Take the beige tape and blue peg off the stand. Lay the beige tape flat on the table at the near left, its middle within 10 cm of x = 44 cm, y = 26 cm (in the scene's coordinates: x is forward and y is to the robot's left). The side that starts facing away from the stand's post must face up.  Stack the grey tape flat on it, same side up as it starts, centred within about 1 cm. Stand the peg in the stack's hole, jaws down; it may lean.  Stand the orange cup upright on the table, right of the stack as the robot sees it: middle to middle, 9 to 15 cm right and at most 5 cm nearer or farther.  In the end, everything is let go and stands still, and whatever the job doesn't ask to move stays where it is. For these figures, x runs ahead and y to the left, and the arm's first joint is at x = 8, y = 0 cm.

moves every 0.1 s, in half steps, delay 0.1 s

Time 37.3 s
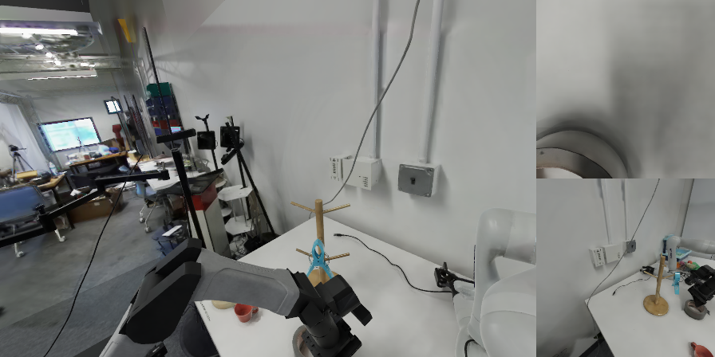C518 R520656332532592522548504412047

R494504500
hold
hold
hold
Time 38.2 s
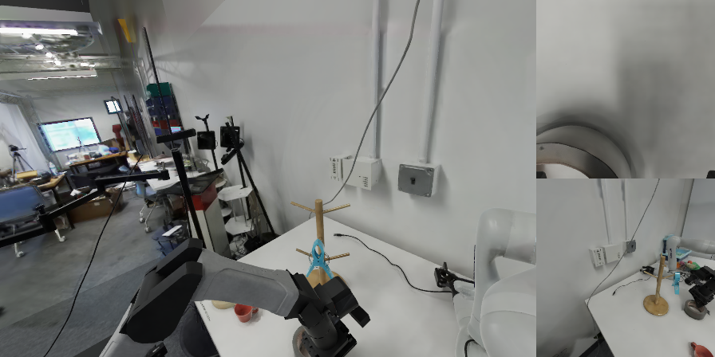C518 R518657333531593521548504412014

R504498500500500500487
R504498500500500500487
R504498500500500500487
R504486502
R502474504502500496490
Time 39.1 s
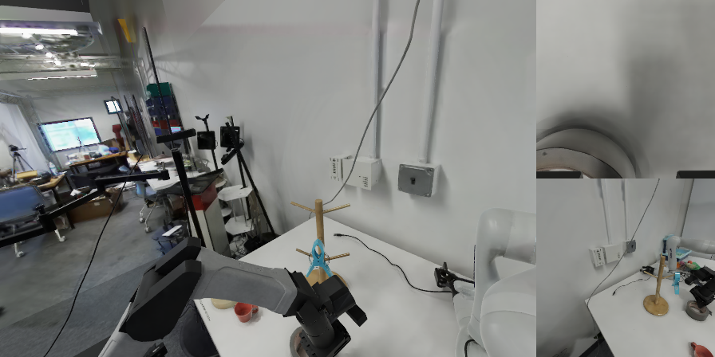C518 R515657333529594519549503413013

R449420542505498490490
R449424544507500487490
R443432542507502489490
R435438543507502489490
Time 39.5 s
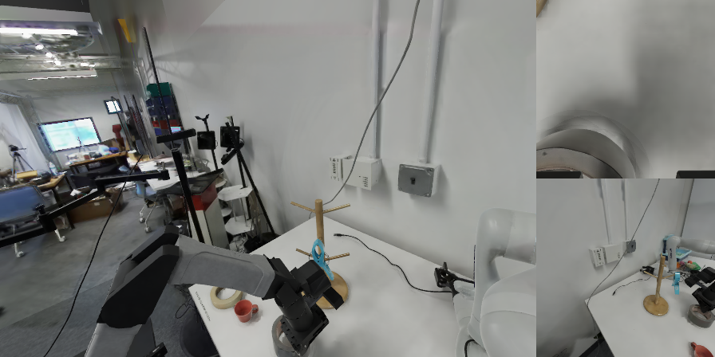C518 R504651340528594520551503414013

R459444535507504489490
R459444537509504489490
R453442540509504489490
R439440545509504489490
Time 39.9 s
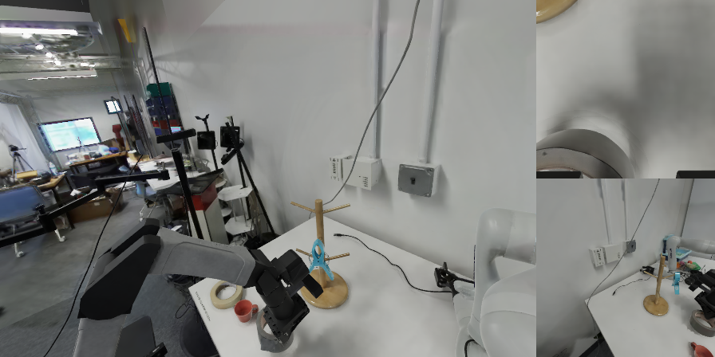C518 R493648345528594520551503414013

R459444539509504489490
R459448539509504489490
R451452540509506491490
R437452543507506491490
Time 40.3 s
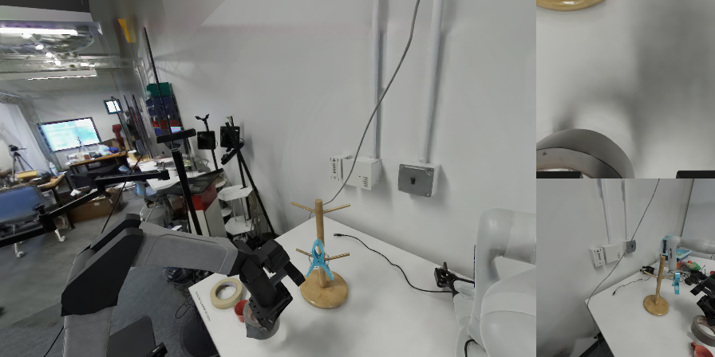C518 R486645352528593521552503415013

R455454540509504491490
R457458541510506493490
R453466546510506493490
R444470552508508493490
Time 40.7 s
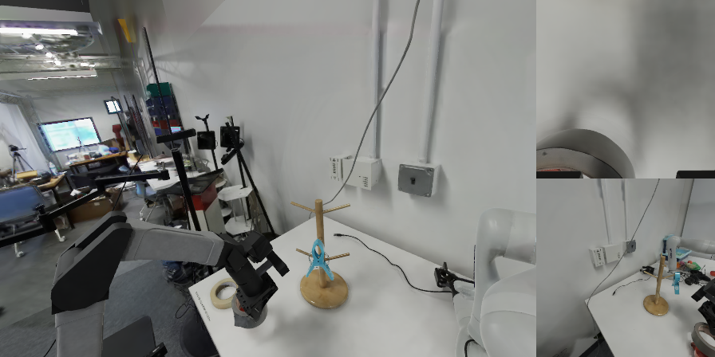C518 R477643359529593522552503415013

R455468544508504495490
R460468547510506495490
R462470551510508493490
R457472564510508493490
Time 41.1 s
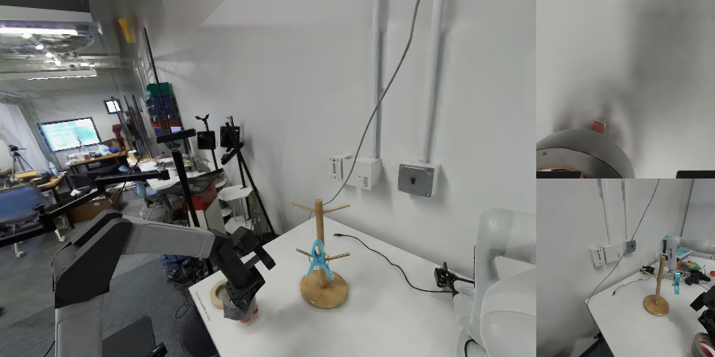C518 R468643367529593521552503415013

R464472555510506493490
R468476557512508495490
R469478563510508495490
R463482571510508495490
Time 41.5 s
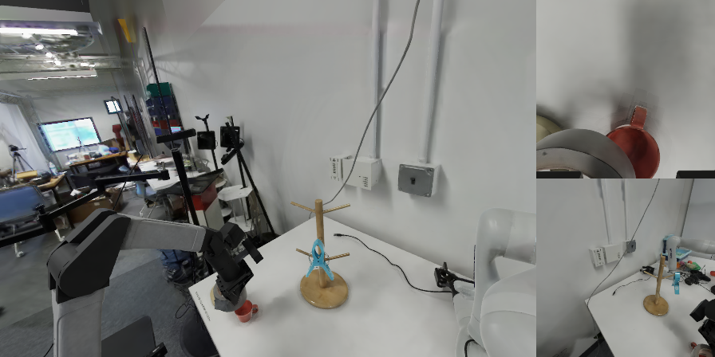C518 R460643375530593522551503414013

R469484561510506497490
R474492552508508497490
R481496546506508498490
R485500543504508498490
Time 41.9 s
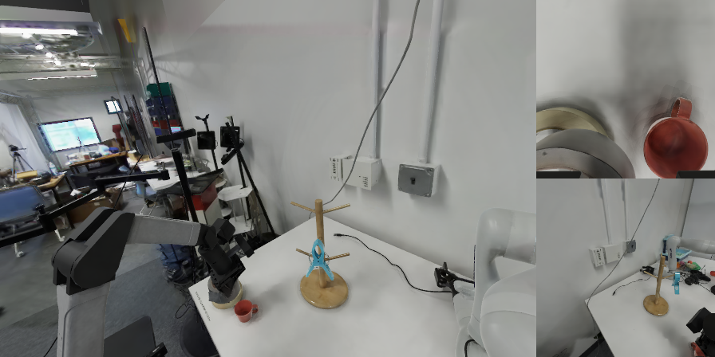C518 R454644382530593522551504414013

R483496537506506498490
R490498531506506500490
R500498524506506500490
R506500522504504498490
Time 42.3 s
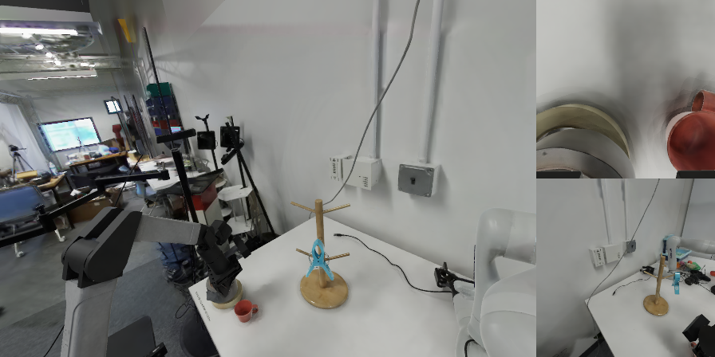C518 R450648385530594520549503413013

R506498520
R506492522506502498490
R506492522508502497490
R508496521506502498490
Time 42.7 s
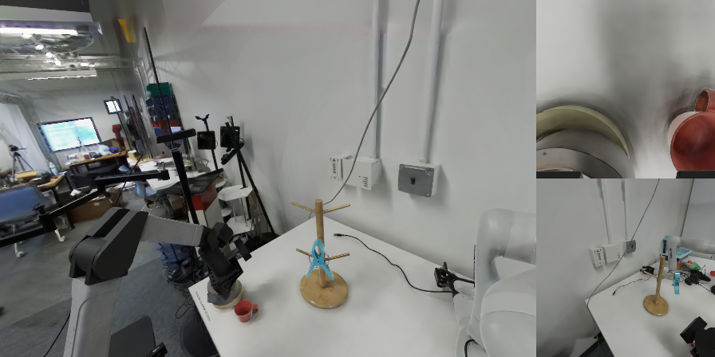C518 R450650385529594518548501412013

R505500518
R505500516
R503498514
R503498512
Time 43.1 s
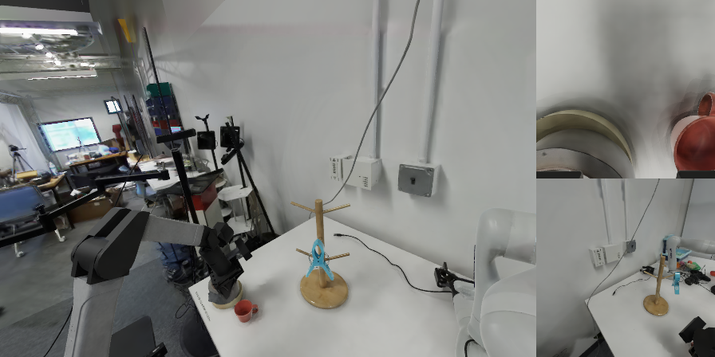C518 R451651386530594518548502412013

R503498512
R503498512
R503498512
R501496510
R501496508
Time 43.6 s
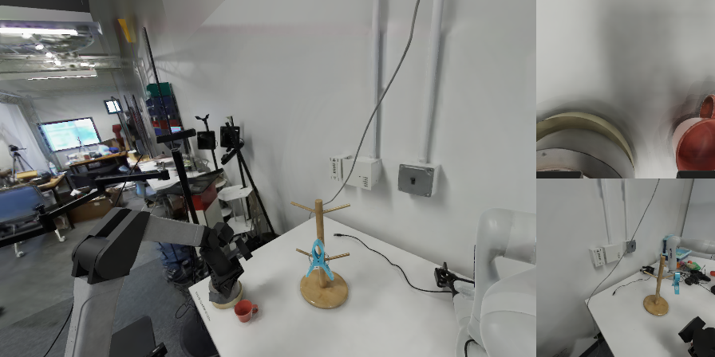C518 R451651387530593518548502412013

R501496508
R500496506
R500496506
R498496504
R498496504
R498496502
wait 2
R500498506
R501498510
R501498510
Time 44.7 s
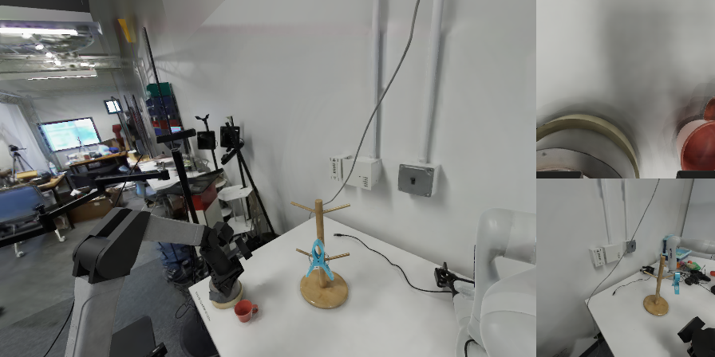C518 R451651388531593519547503412013

hold
hold
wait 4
R500500496
hold
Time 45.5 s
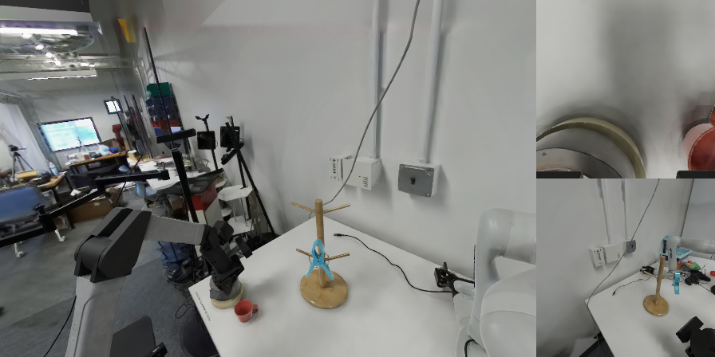C518 R451650390531593520548503412013

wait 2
R500500498500500500515
R500500498500500500515
R500500498500500500514
hold
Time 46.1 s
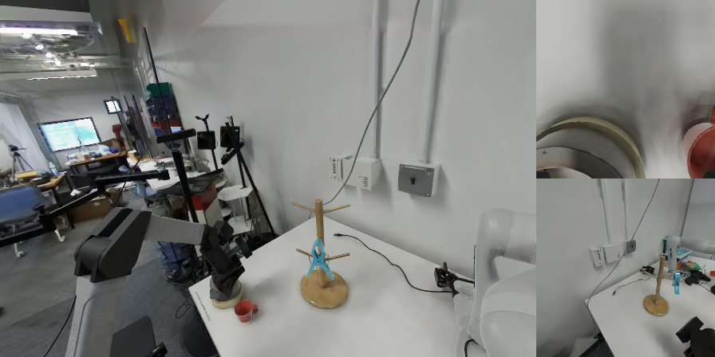C518 R451650389531593520548503412029

hold
hold
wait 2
R502490500502500500527
R502482500504500500527
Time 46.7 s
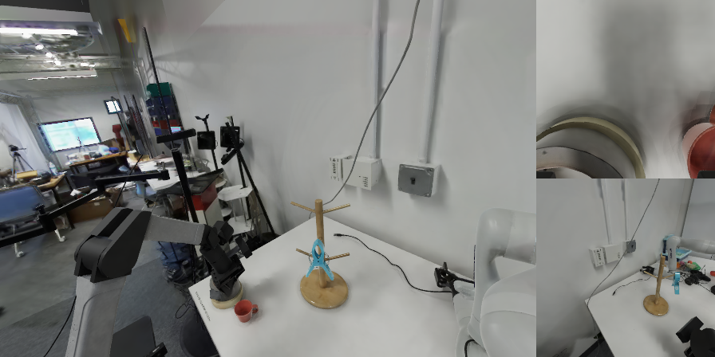C518 R451650389531593520548503412034

R502466500506500498514
R500450500508500495500
R504436500511500491500
R510426499513502487500
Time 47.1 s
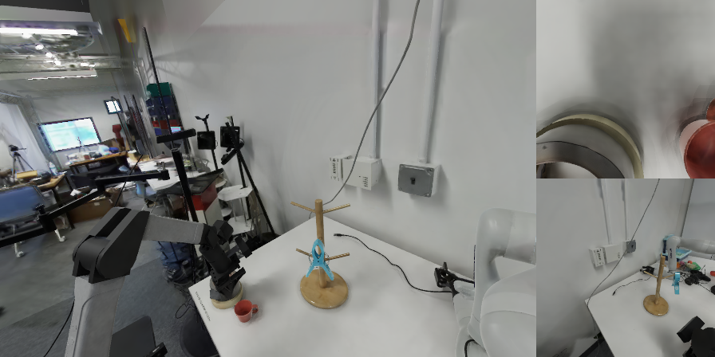C518 R451648389531593520548503412054

R523436490510506477500
R535452479506510469500
R550470472501514460500
R560478471496518454500
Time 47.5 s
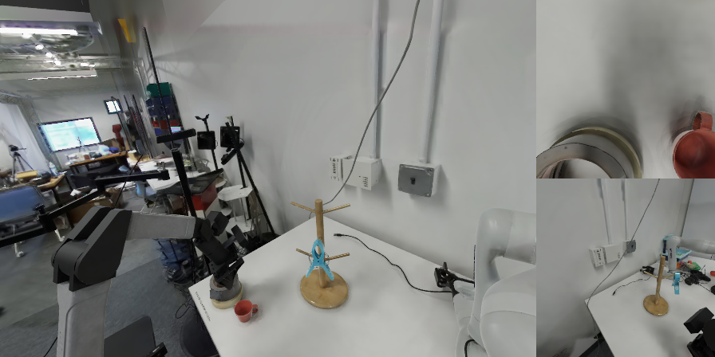C518 R456639390543586526546504411054

R566478469496520450500
R570474469496522448500
R569470465496522446500
R571468464496524446500
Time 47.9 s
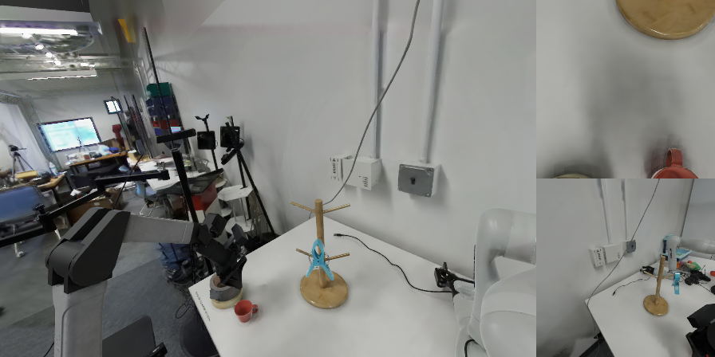C518 R466637388562575522538496408054

R569468461496522446500
R569468461494522446500
R569470455490522447500
R569472453488522449500
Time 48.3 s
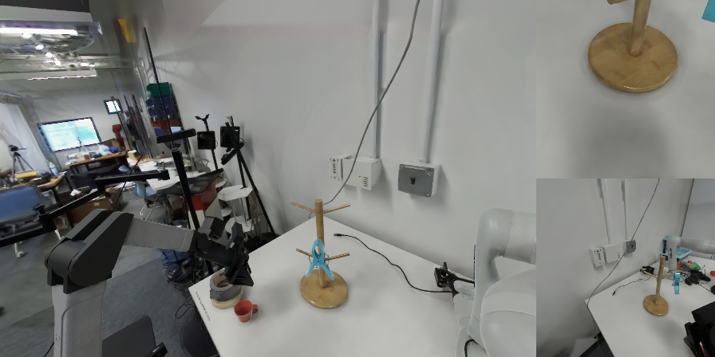C518 R477633387582555517526491404054

R566480449484524449500
R566492445480524453500
R566502439475528456500
R563510435471528458500
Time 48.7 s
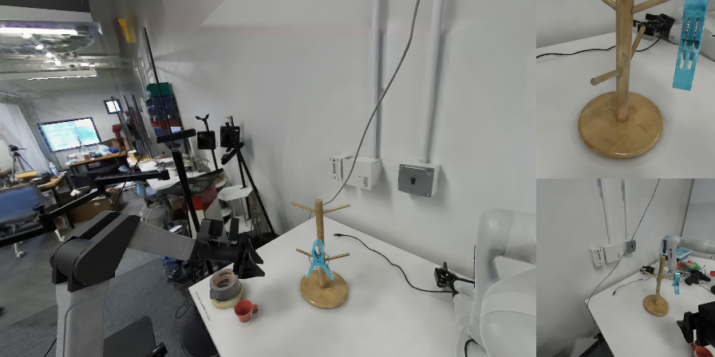C518 R489623387596526512514494401054

R558506439471528462500
R548506440468526470500
R540508445468522478500
R532514449469520488500
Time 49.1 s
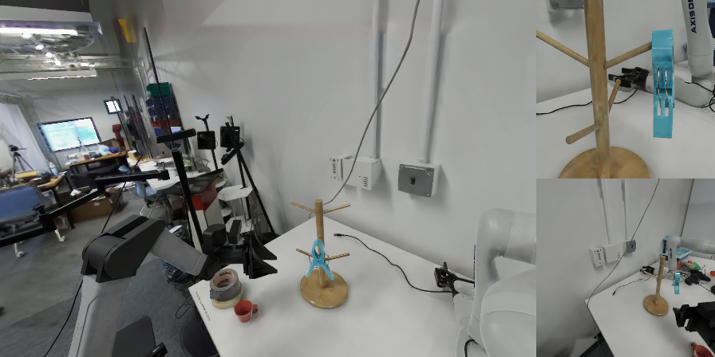C518 R499618384600501501501496400054

R527518456470516496500
R523514466478514498500
R522502476486512495500
R523500480490510495500
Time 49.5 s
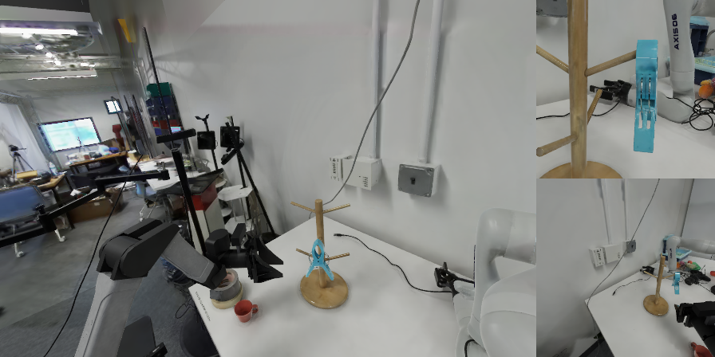C518 R502618380600495495495488401054

R523502480490510497500
R523506480492510497500
R521504482494510496500
R515508485492508501500
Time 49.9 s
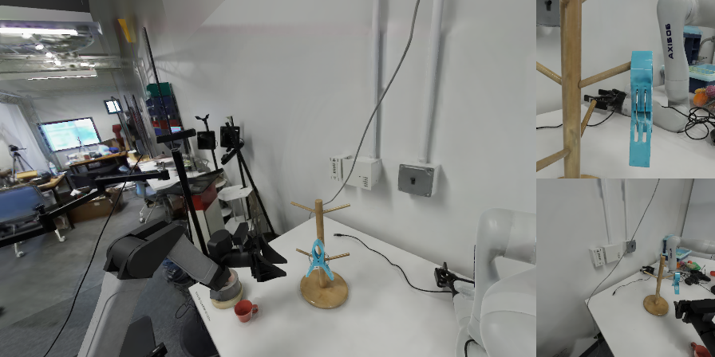C518 R505616379599491492491488401054

R509510487492508503500
R507508487494506502500
R505510488494506502500
R505512488494506502500
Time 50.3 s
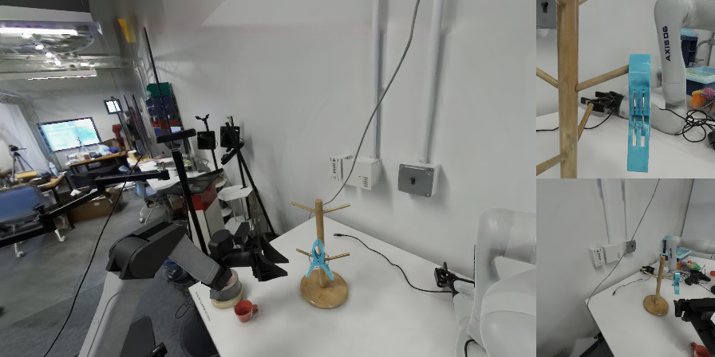C518 R506616378599491492490487401054

R505510488494506502500
R505510490496506502500
R503508492
R502504496
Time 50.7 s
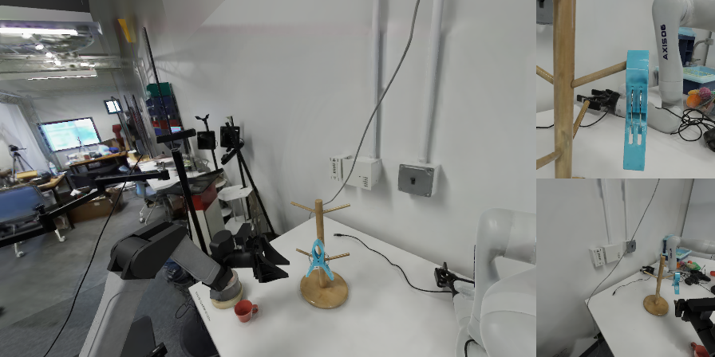C518 R506617377599491490489485402054

hold
hold
hold
R512502497500502498500
R523504492500504498500
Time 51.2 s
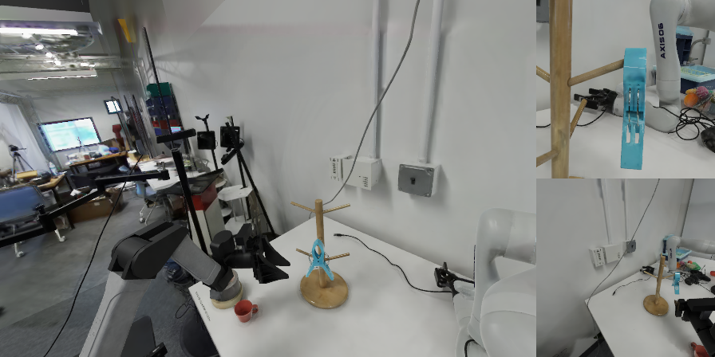C518 R507617377599491489488485402054

R537504485500508496500
R545500483500512494500
R547498482500512494500
R541498485498510496500
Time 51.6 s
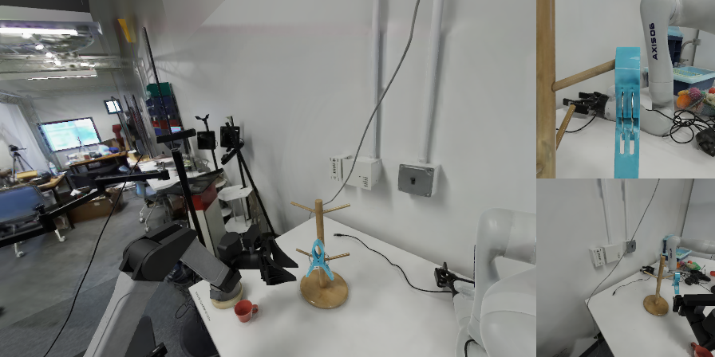C518 R514618374598489482481485403054

R531498486500508496500
R525494490500506496500
R522496494
R518496495500504498500
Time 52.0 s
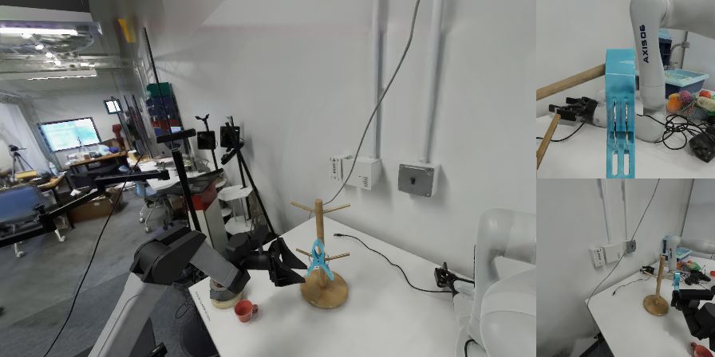C518 R519618371597487478476485404054

R516496497
R516498497
R516500497
R516502497500500500500
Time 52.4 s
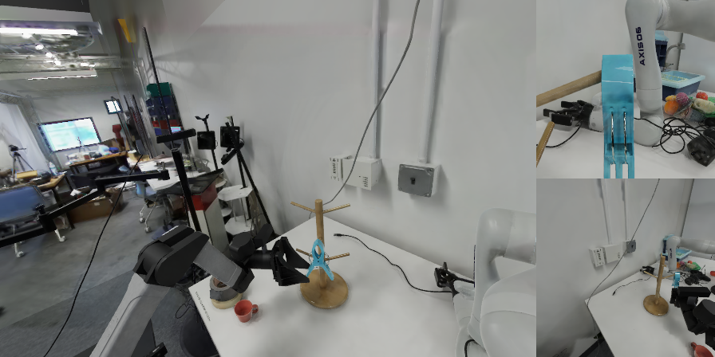C518 R522617370596487476474485405054

R510502501
R504500506
R503500508
R501500508
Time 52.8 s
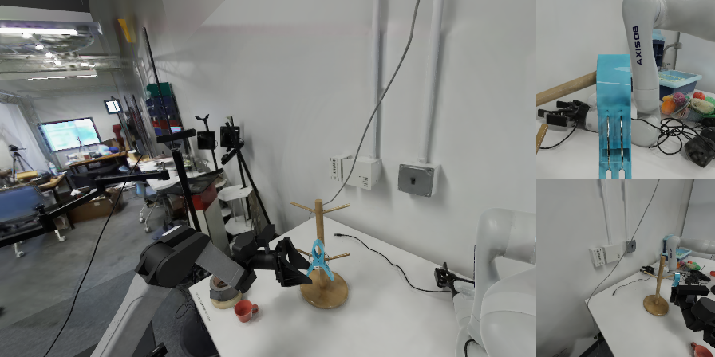C518 R523617370596487475473485405054

R500500506
R500502506
R500502506
R500502506
R500502504
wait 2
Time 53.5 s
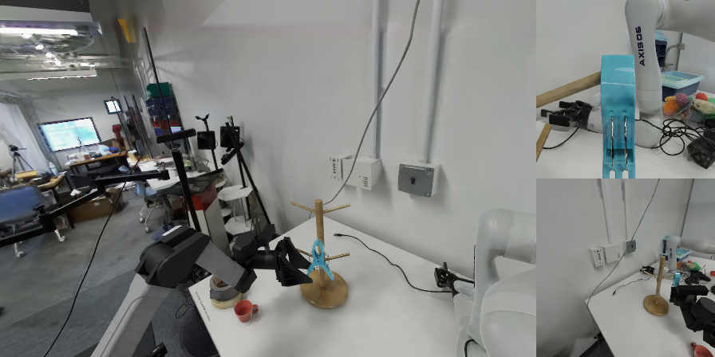C518 R523617370596487476474485405054

hold
hold
R498500500498500500460
R498500500498500500460
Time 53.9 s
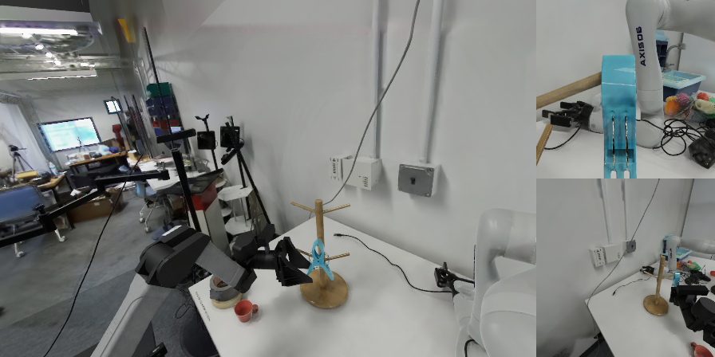C518 R523617370596487476475485404039

R498500500498502500461
R498500500500502500481
R498500498500502500482
R498500498500502500482
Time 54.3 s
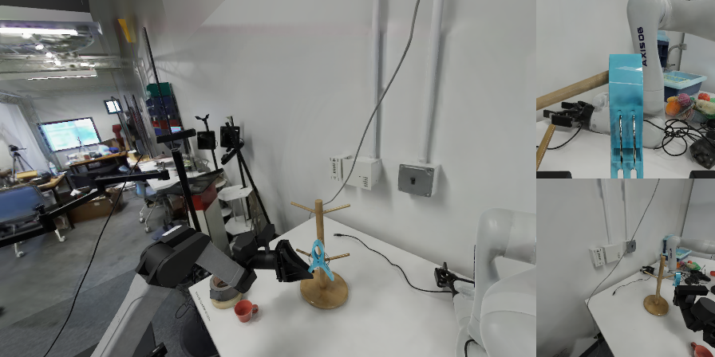C518 R523617371596486477475485404019

R500500498500502502482
R500498496
R500496498500502500490
R498488496500502496490
R498484496
R495482490498504496490
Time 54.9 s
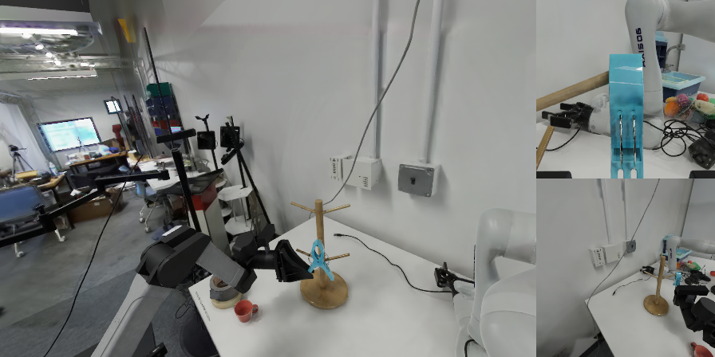C518 R523617370596486476474486404019

R495482486498508498490
R490488477498514500490
R488492473498516502490
R488494473498516502490
